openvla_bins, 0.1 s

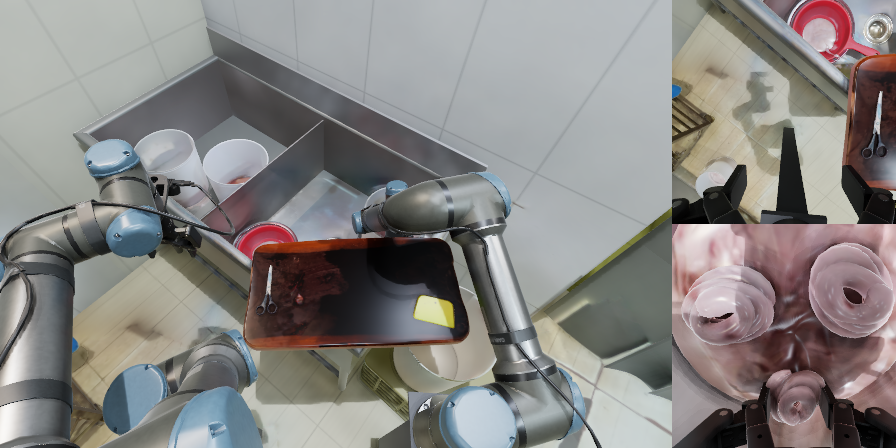R 232 122 1428, 9 78 62, 97 -22 14, 47. L -374 71 840, -2 56 83, 100 -2 4, 88. Camera 939, 2 -56 -83

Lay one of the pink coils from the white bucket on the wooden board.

128 127 126 128 128 128 86 128 128 128 128 128 128 255
